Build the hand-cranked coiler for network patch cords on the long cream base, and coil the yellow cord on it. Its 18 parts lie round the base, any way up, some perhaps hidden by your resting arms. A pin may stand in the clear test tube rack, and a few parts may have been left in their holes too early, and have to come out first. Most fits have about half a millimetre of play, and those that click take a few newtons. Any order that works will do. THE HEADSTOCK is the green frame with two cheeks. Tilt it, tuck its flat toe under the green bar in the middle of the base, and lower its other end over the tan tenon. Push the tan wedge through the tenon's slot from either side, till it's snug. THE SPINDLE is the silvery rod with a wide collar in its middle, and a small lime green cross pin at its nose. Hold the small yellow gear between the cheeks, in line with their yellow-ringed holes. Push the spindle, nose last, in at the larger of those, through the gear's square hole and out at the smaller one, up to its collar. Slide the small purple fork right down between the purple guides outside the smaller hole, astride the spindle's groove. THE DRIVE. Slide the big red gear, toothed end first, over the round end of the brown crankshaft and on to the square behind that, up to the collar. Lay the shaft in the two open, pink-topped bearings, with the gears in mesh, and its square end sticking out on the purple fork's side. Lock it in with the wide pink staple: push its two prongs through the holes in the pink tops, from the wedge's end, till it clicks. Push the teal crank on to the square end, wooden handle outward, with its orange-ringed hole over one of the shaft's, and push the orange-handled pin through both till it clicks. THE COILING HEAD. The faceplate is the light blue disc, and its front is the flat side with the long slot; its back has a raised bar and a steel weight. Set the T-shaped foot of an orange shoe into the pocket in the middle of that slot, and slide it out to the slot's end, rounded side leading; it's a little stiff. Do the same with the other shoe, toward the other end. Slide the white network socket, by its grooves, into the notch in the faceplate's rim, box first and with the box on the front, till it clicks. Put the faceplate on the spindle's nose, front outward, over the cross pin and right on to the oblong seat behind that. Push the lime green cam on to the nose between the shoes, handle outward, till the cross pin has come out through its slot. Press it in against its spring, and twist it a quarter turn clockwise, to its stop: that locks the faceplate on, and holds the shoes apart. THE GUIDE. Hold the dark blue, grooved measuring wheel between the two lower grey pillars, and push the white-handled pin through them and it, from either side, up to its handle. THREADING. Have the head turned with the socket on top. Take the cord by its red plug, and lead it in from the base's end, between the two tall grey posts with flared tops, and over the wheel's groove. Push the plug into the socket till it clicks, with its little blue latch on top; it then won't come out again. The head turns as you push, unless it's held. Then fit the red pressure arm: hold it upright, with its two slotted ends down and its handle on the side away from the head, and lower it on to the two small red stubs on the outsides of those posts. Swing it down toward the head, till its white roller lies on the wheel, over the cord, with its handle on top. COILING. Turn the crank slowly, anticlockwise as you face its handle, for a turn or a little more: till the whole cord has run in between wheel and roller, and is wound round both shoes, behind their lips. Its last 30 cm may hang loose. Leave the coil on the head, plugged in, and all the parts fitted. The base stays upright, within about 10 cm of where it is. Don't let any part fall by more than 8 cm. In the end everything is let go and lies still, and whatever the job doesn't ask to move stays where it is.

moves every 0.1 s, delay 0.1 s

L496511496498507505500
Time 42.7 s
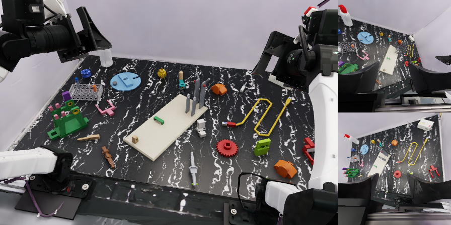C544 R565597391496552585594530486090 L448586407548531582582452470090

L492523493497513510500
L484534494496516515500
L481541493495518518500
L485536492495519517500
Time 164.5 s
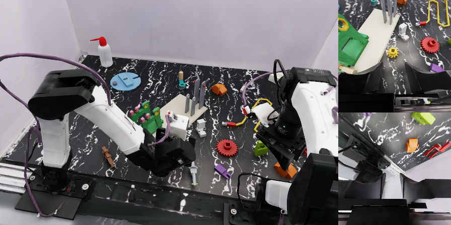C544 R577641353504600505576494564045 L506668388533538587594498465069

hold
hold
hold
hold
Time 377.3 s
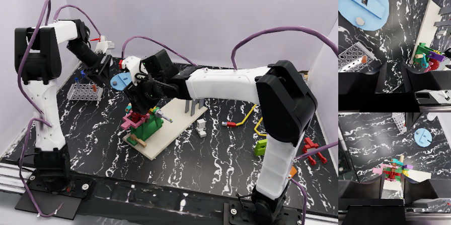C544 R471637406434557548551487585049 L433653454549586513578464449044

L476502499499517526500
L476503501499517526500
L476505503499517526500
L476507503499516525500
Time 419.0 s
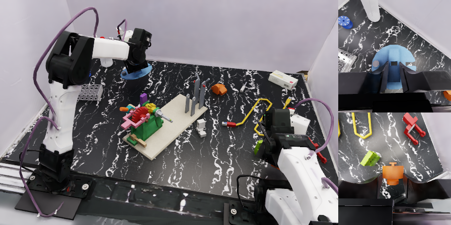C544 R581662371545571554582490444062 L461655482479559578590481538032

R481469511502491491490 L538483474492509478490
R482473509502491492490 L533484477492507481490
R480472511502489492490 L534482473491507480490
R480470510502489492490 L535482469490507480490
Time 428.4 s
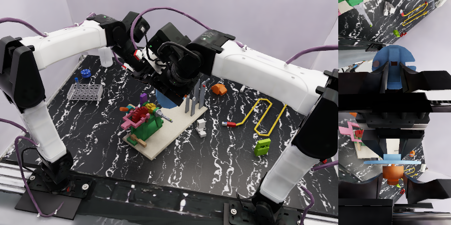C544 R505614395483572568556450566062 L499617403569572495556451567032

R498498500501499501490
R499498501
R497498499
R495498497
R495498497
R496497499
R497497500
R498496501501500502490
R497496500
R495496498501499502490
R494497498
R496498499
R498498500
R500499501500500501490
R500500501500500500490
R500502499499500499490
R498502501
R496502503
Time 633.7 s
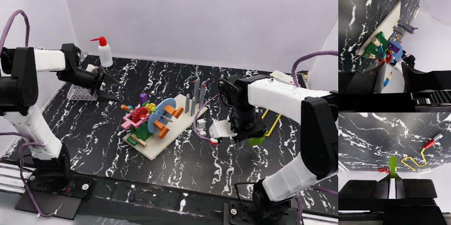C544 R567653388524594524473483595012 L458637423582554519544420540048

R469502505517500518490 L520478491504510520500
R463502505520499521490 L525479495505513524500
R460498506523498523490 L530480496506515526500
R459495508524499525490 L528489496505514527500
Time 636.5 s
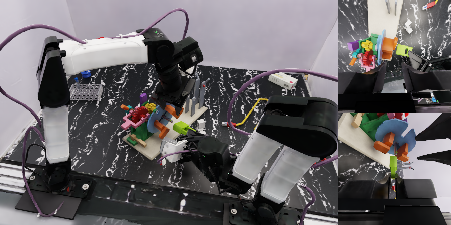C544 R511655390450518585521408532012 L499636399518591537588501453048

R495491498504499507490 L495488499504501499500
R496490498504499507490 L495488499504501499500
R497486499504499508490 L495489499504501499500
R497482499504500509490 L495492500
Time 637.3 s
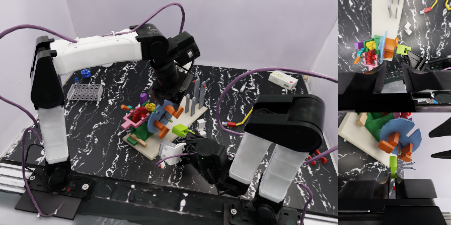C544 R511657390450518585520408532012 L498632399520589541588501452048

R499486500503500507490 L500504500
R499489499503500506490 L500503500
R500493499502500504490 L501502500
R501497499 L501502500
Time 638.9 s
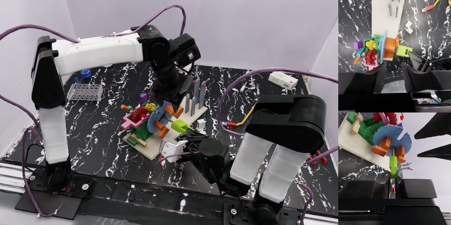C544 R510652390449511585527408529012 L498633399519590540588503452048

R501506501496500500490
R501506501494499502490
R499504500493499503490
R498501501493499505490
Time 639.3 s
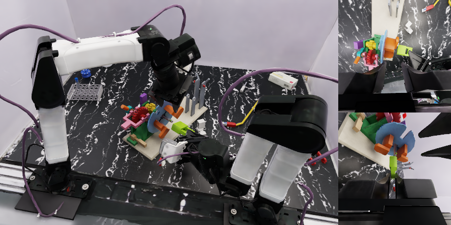C544 R511654389449515585527409532012 L498633399519590540588503452048

R497501501493499506490
R496502502492499506490
R495501502492498507490
R494498502493498508490
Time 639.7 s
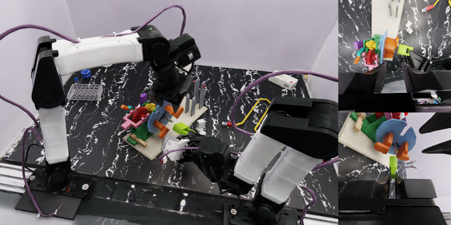C544 R512655389449518584529412536012 L498633399519590540588503452048

R493496503493498508490
R492496503493498508490
R491495503493498508490
R490494503494498509490
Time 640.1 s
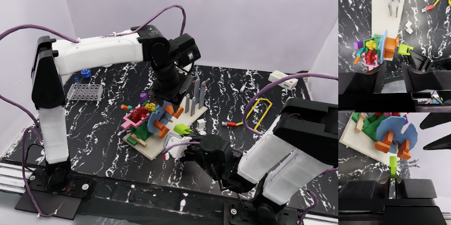C544 R512655389448521583533415542012 L498633399519590540588503452048

R490494503494498509490
R491493504494499509490
R491492504494499509490
R491490505494499510490
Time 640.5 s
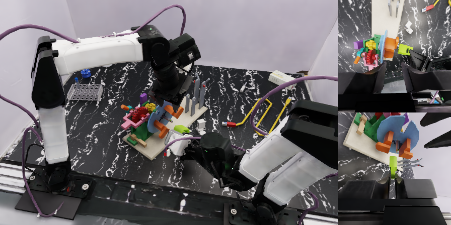C544 R512656389447523582538420547012 L498633399519590540588503452048

R491491504494498510490
R491492504493498509490
R490491504494498509490
R490490504494498509490
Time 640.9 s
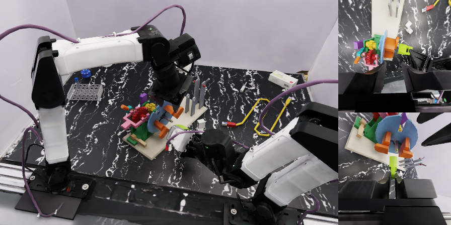C544 R512656390446525581543426551012 L498633399519590540588503452048

R490491504494498509490
R491491503494498509490
R491490503494498510490
R490489504494498510490
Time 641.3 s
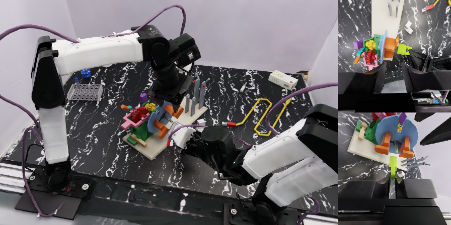C544 R512656390445527579546431556012 L498633399519590540588503452048

R490489504494499510490
R490489504494499510490
R491487505495499510490
R493485506496499510490
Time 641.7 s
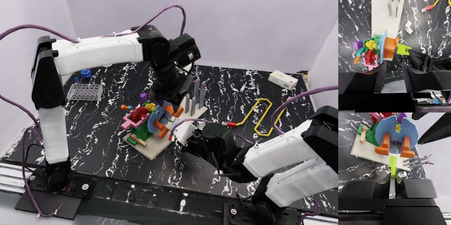C544 R511656390444529578550437559012 L498633399519590540588502452048

R492484506498499508490
R491485504499499507490
R491487503500498505490
R491488503500498504490
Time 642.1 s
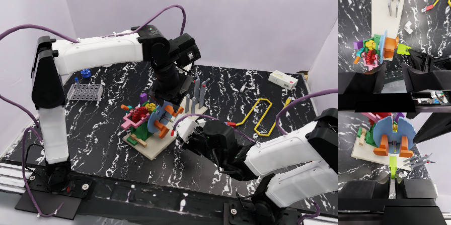C544 R512655390444529578553440560012 L498633399519590540588502452048

R491487504501498504490
R491487504501498505490
R493487504501499505490
R496492503501499503490
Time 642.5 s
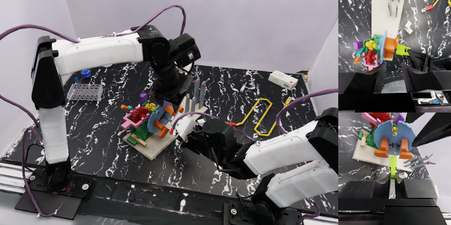C544 R510653391442528577553442561012 L498633399519590540588502452048

R498495501
R499498501
hold
hold
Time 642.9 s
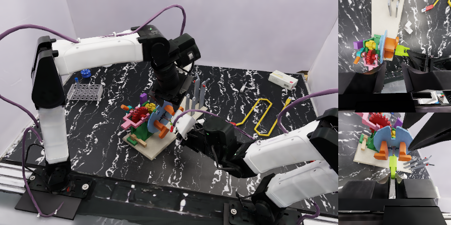C544 R509652391441527576554442561012 L498633399519590540588502452048

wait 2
R499499501
R498499502
R497498503
R496499504
R495500502
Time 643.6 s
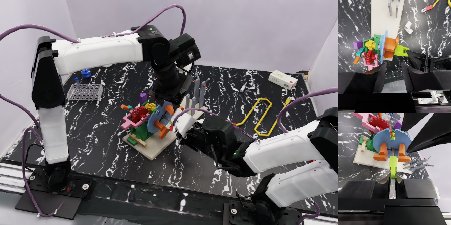C544 R509651392441526577554442561012 L498633399519590540588502452048

R494501499499498500490
R496497501499499502490
R499494504499501504490
R498496501503500500490
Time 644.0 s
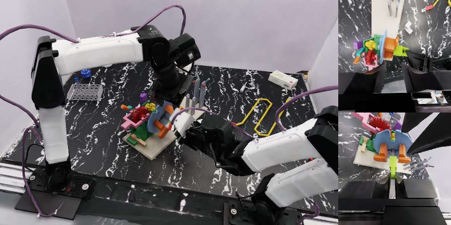C544 R508651392441526576554443562012 L498633399519590540588502452048

R496499498507500495490
R498499500501500500490
R501499503494501505490
R501498503499501502490
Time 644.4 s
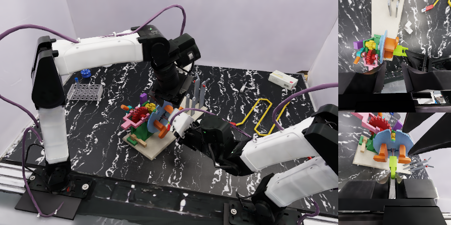C544 R508651393441526577554442561012 L498633399519590540588502452048

R499498500505501497490
R497501497504499497490
R497503496500499499490
R500497499499500503490
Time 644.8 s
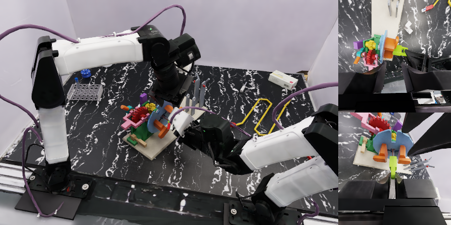C544 R507652393441527576554443562012 L498633399519590540588502452048

R501492501500501505490
R500495500503500500490
R498498497507499495490
R499499499501499500490
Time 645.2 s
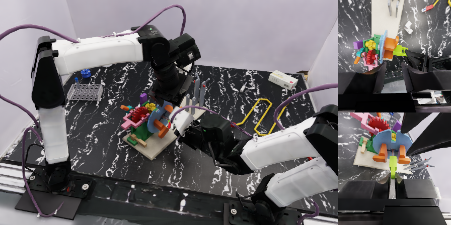C544 R507651393441527576554443562012 L498633399519590540588502452048

R501500502495500505490
R501498502499501503490
R498497500506501497490
R497499497504499497490
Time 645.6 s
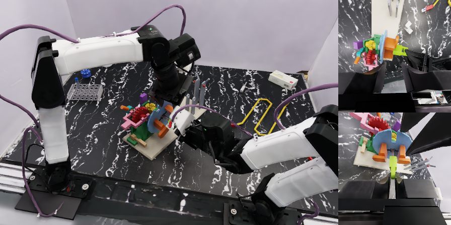C544 R508651393441527576555444562012 L498633399519590540588502452048

R498502497500499499490
R500500499498500502490
R501497501498500504490
R500498500499500501490
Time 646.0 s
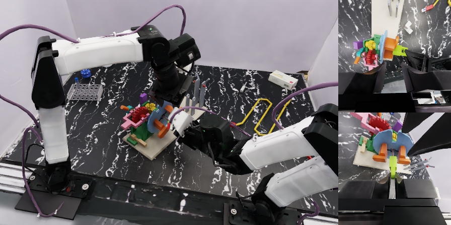C544 R507652393441527576555443562012 L498633399519590540588502452048

R499500501502501498490
R496501501502500497490
R495501502
R496500502
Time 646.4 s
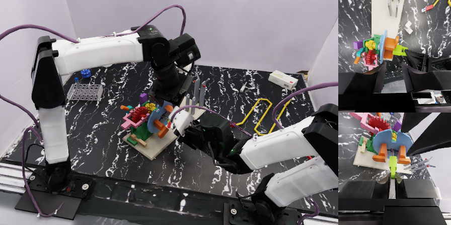C544 R507652393441527576555444562012 L498633399519590540588502452048

R497501501
R498502501
R498501501
R498501501
R498502501
R498501501
R498502501
R498502501
R498502501
R498501501
R498501501
R498501501
R498501502500500498490
R498501502
R495500505500500499490
R491500507499499500490
R488499509
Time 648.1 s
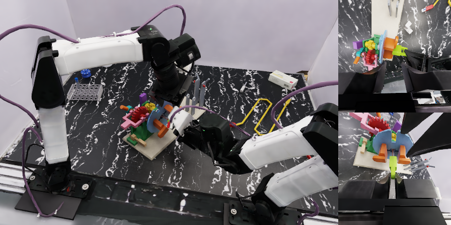C544 R507651393442527577555444562012 L498633399519590540588502452048

R486499511498499501490
R488499509
R493498504
R497499501
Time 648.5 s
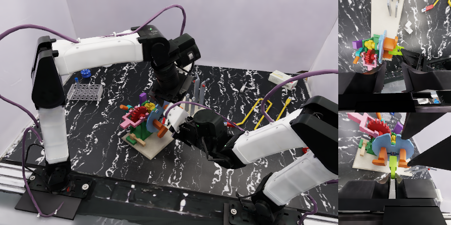C544 R504652396441528576555445563012 L498633399519590540588502452048

R498499500
R498499501
R498499501
R498499501
R498498500
R498499500
R498499500
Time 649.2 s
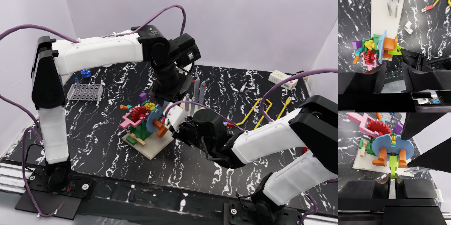C544 R504652396441528576555445563012 L498633399519590540588502452048

hold
hold
hold
hold
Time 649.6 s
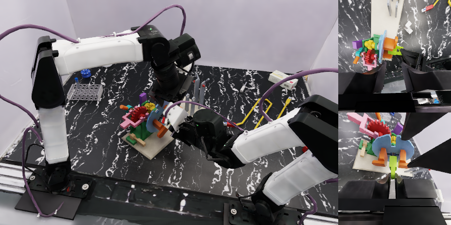C544 R503652396441528576555445563012 L498633399519590540588502452048

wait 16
L498492507496500501510
L495484514493500501510
L490481520487496498507
L483484523482491494500
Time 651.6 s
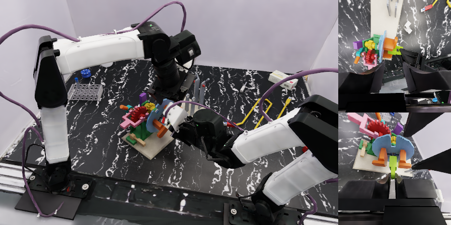C544 R503652396441528576555445563012 L498629402521591537588499453057

L475491518478489493500
L474494512477489492500
L477491508477489490500
L479487506478488489500
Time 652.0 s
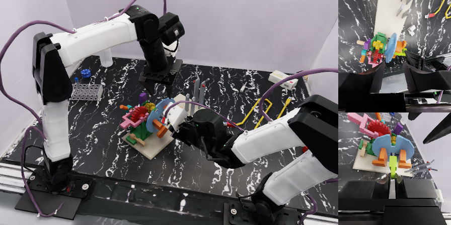C544 R503652396441528576555445563012 L490628409522595524593487466057

L480483505479487487500
L481480505480487486500
L481478504480487484500
L482475504481486483500
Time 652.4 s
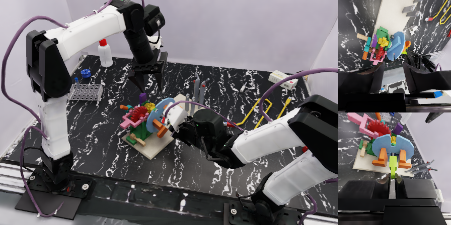C544 R503652396441528576555445563012 L482626414530595508595471485057

L483471503483486481500
L484467503484486480500
L484465503486486478500
L483465503487486477500
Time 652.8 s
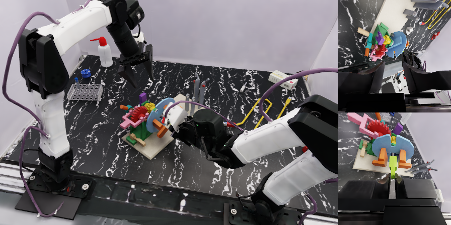C544 R503651396441528576555445563012 L475623418543590500590457506057

L483469504488486477500
L483476503487487477500
L484487505487487478500
L485494510489487477500
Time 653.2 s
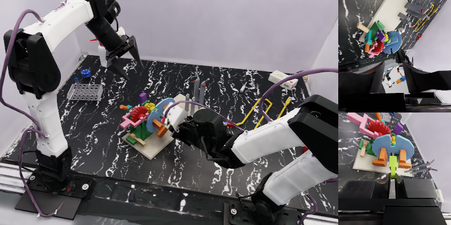C544 R503651396441528576555445563012 L468618421558581499579444525057

L486505514491487477500
L487512517494488478500
L492508514497491481500
L495512512499493483500
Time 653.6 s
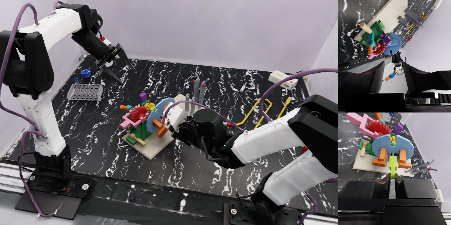C544 R503651396441528576555445563012 L462625425569573499566438542057

L496516509500494485500
L494525506499494486500
L496513506501495489500
L495512501501495489500
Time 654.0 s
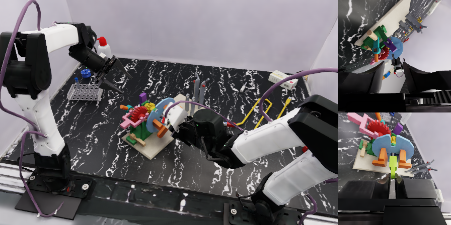C544 R503651396441528576555445563012 L459635426575566500558435549057

L496512497501496489500
L494518491498495489500
L494515492498495489500
L496508493499496490500
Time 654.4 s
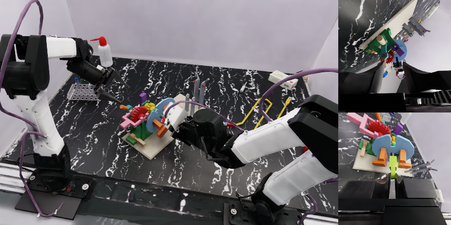C544 R503651396441528576555445563012 L457644423578563501552434554057

L497501494499497491500
L498497494499497493500
L499495494499497493500
L499495494499498494500
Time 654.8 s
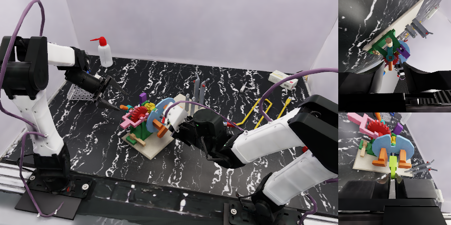C544 R503651396441528576555445563012 L456650420580561502549434558057

L499494494498498494500
L499494495498498494500
L499495494497497494500
L500495494498498494500
